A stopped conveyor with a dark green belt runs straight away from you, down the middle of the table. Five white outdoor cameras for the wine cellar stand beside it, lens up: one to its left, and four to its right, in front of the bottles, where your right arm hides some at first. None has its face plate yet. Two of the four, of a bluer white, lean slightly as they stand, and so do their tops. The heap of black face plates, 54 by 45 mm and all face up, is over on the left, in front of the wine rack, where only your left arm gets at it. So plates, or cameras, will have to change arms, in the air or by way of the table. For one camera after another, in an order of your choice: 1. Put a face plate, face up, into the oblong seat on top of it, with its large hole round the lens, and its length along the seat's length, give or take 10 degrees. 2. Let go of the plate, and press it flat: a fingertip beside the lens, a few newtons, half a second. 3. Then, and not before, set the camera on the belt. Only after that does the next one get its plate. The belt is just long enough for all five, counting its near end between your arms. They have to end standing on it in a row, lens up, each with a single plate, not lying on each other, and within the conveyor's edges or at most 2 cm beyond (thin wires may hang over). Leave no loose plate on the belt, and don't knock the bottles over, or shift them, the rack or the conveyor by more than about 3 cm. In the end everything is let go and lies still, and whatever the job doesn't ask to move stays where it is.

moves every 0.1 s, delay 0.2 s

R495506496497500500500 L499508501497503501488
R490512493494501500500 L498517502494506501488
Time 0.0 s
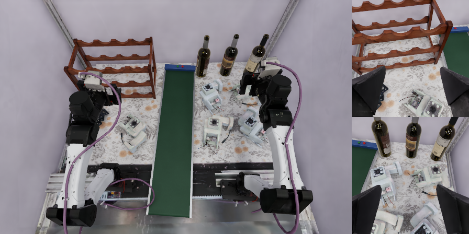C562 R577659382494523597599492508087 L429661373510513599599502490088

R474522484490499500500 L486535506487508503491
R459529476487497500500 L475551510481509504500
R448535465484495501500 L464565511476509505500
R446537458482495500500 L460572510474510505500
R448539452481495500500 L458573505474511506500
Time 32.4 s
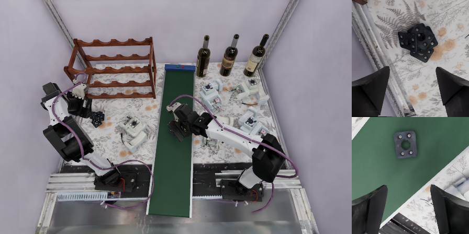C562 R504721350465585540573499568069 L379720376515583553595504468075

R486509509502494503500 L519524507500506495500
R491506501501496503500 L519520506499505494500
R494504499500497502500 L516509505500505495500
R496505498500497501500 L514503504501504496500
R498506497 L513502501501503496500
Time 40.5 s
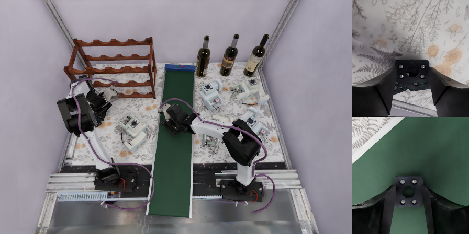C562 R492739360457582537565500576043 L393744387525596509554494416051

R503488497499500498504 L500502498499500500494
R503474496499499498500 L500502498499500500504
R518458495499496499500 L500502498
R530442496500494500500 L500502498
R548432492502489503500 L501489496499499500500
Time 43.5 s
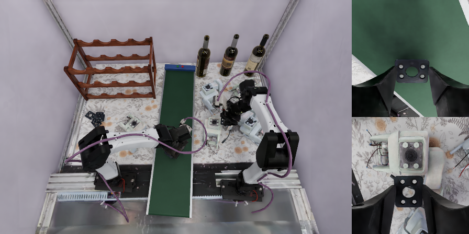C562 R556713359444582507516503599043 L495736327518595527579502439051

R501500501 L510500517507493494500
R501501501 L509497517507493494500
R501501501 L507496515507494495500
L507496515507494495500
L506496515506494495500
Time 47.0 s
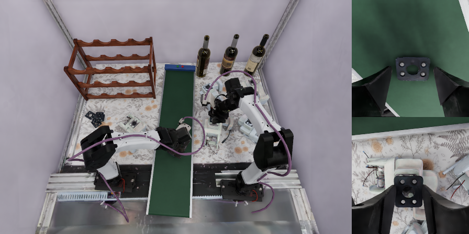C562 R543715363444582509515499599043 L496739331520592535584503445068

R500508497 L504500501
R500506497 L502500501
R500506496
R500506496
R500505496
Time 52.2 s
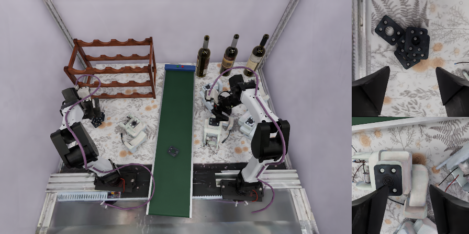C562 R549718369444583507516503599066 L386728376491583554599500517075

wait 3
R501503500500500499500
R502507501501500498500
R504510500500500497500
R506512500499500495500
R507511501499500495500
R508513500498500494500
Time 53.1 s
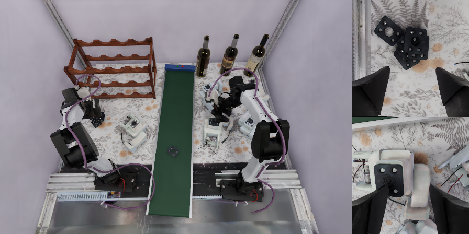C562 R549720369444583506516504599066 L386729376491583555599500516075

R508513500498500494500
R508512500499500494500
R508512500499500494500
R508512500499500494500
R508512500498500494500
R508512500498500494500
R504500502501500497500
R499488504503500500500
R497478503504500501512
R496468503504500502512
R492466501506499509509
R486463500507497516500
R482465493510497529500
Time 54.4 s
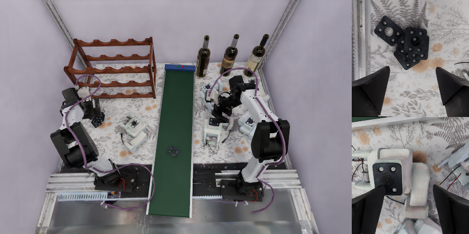C562 R550718370445583507517502599077 L386729376491583555599500516075

R478464487514496540500
R479468483515497543500
R480468487516497542500
R482480496514497533500
R485494500511497525500
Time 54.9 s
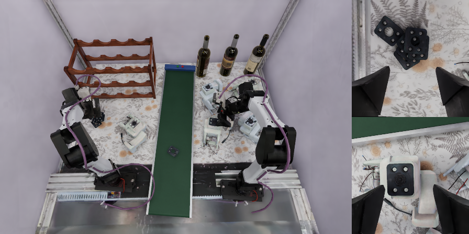C562 R549717364425565512518503598077 L386729376491583555599500516075

R487504502509497517500
R489509503507498512500
R491505504505498510500
R492499504503499508500
R492489505503499508500
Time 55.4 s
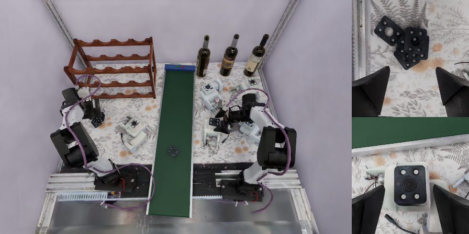C562 R547726360415550514518502598077 L386729376491583555599500516075

R492485504503499508500
R492484503503499508500
R492484502502499508500
R492484501502499508500
R492483502502499508500
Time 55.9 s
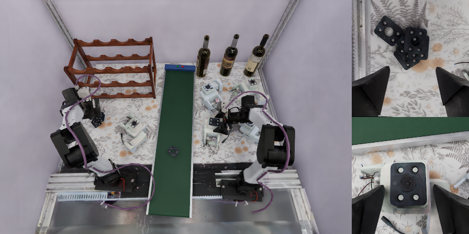C562 R547727361415550515518501598077 L386729376491583555599500516075

R493484502502499508500
R495486502501499506500
R497488502501499504500
R498491502
R500494502
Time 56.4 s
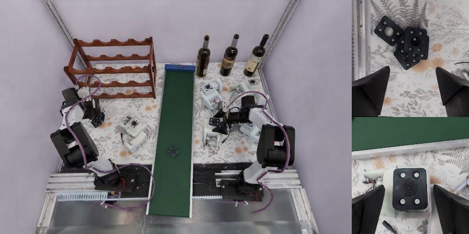C562 R545725361411544514516501599077 L386729376491583555599500516075

R500498500
hold
hold
hold
hold
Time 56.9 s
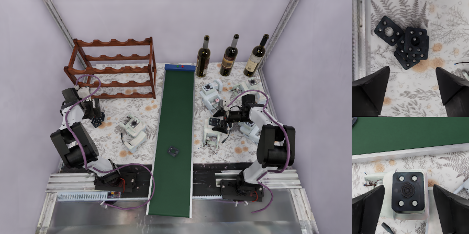C562 R545723362411543514516501599077 L386729376491583555599500516075

hold
hold
R501500501501500499460
R501500501501500499460
R501500501501500499460
R501501499499501499460
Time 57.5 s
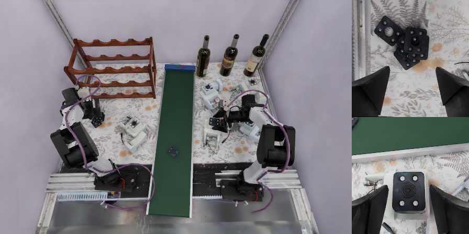C562 R545723362411543514516500599058 L386729376491583555599500516075

R501501499499501499460
R501501499499501499460
R501501499
R501501498
R498482498500500502490
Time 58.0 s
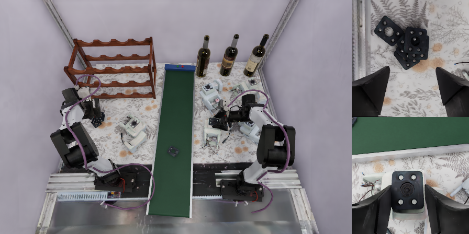C562 R545723362411543514516500599050 L386729376491583555599500516075

R495462498502500504490
R492441497501499505490
R489424498500499505490
R487417507498499505490
R486420512495499504490
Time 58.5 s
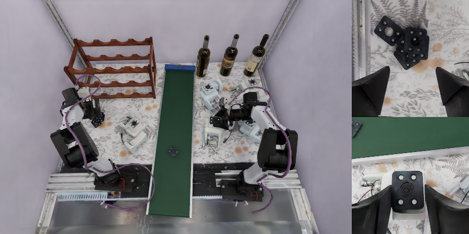C562 R545711362411543516517498599050 L386729376491583555599500516075

R482422522494501504490
R481426531494504503490
R477432549496515504490
R475435564499524504490
R469448576501537505490
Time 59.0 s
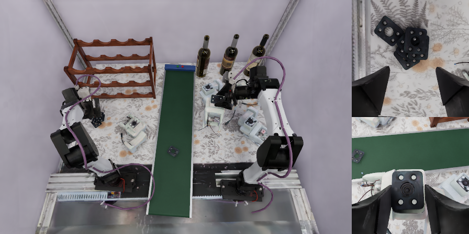C562 R541679374412542521521495598050 L386729376491583555599500516075

R466456588504547507490
R464465591506554509490
R465466592509558510490
R467473589510559511490
R469476586512560511490
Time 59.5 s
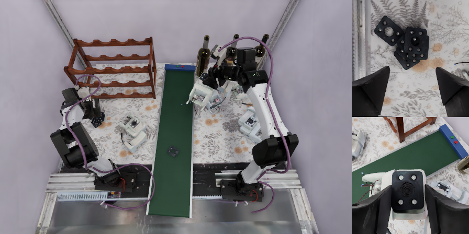C562 R528668392427544552557499582050 L386729376491583555599500516075

R471486576513560513490
R471495568514559513490
R475521552513555512490
R477541540512550510490
R482544533512541509490
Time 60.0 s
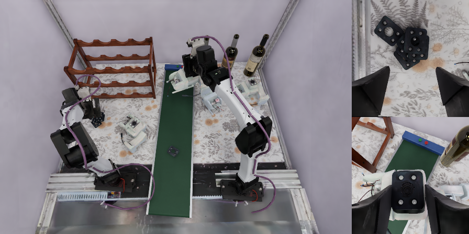C562 R510678416473544585595500530050 L386729376491583555599500516075

R485541532512533508490
R495537535510522505490
R503532536508514503490
R506519530507508502490
R504510523506506501490
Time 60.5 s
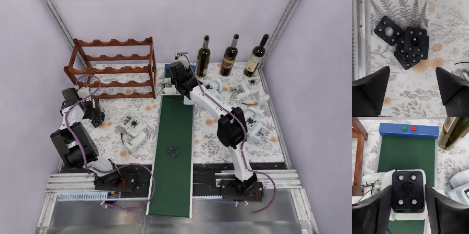C562 R504707423502549587600496500050 L386729376491583555599500516075

R504495521508505503490
R501486519510505503490
R498481517510504504490
R497480516511504504490
R497480516510504504490
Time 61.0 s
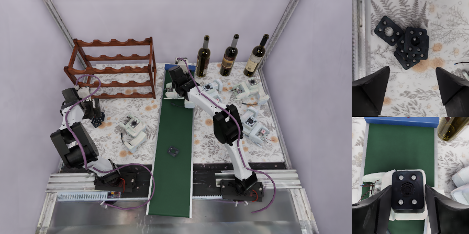C562 R506714424504552585600494498050 L386729376491583555599500516075

R497482515510504504490
R498482515510504504490
R498485512509503503490
R499489509507502503490
R499492506505501502490
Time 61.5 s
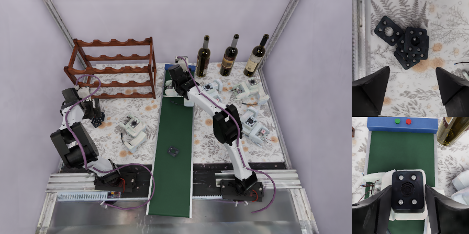C562 R506711427505548588600496496050 L386729376491583555599500516075

R499496504
R499499501
R500502499
R500503498
R500503498
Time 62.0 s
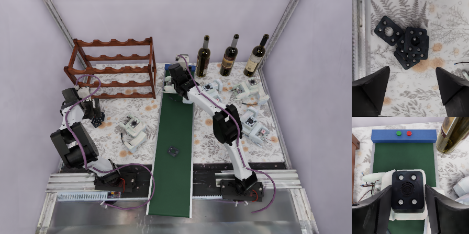C562 R505709429506543590600499494050 L386729376491583555599500516075

R500504498
R500503498
R500503498
R500503499
R500503498
R500503498
R501512501
R502521503497499499490
R502526504497499499490
R502528505
R502524503
R501518502499499500490
R501527496495498497490
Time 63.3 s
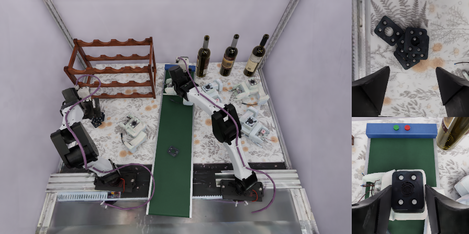C562 R506715430507545589600497494050 L386729376491583555599500516075

R504543490489497495490
R504542489489497494538
R504542489489497495538
R504541489489497495536
R503534491490498496500
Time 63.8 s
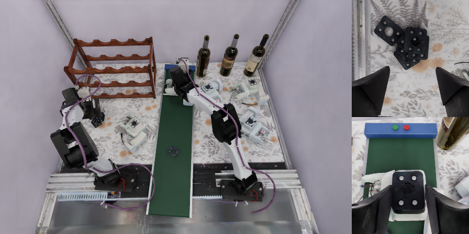C562 R506716430507545589600497494067 L386729376491583555599500516075

R503527493492498496500
R503525493492498496500
R503524493492498496500
R500507489493498497500
R497489485494498497500
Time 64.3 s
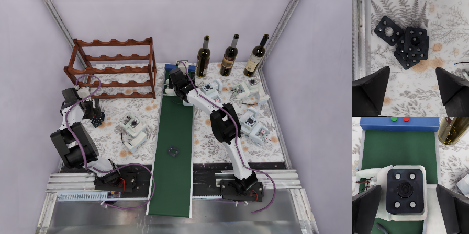C562 R506720429506547588600496495087 L386729376491583555599500516075

R495473482494498497500
R494457480495498498500
R487461469496494500482
R477466460497489503482
R466474438496483504487
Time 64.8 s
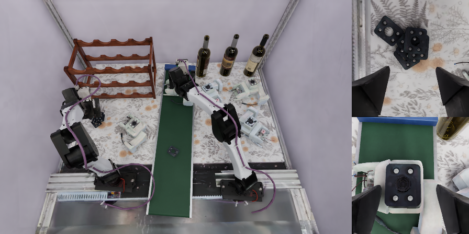C562 R508718426507554584600491497083 L386729376491583555599500516075

R458475424495478505500
R458477414494475505500
R459477412494473505500
R468479412493473504500
R474482412493473503500
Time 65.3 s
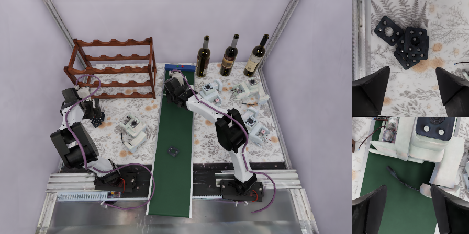C562 R498722397489567573597492522070 L386729376491583555599500516075

R481485411492472502500
R485488409491472500500
R491490409491471499500
R497492409491470498500
R505495409492469497500
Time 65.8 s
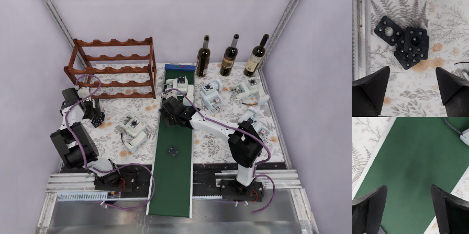C562 R493724363470578555585496553070 L386729376491583555599500516075

R510495411492469497500
R511496423494472497500
R510497434496474498500
R501498459499482501500
R494500478502488504500
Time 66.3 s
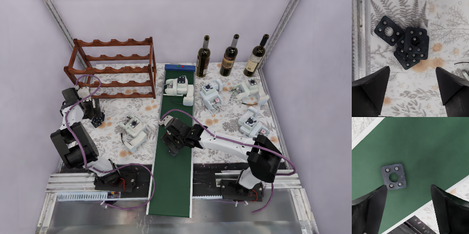C562 R498727331461587532562499578070 L386729376491583555599500516075

R487494496504494507500
R482488505506497509500
R481484506506497510500
R483485505505498509500
R486486503504498507500
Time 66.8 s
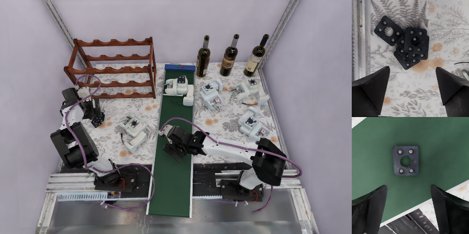C562 R499730326459587528556499583070 L386729376491583555599500516075

R488487502504498506500
R489487502504498506500
R489487502504498506500
R490488501503498505500
R492489500503498504500
